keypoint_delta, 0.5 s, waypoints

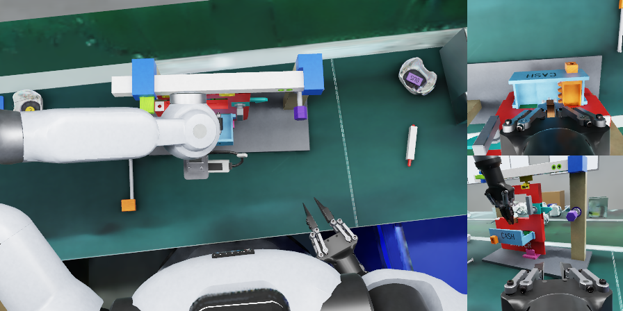R 162 1136 87, -45 23 86, 89 6 45, 26. L -67 1118 261, 0 97 26, -100 1 -3, 12. Camera 1273, 0 99 17, 100 0 0

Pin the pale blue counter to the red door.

R500500500496500498505500502 L500508499512499500489499500
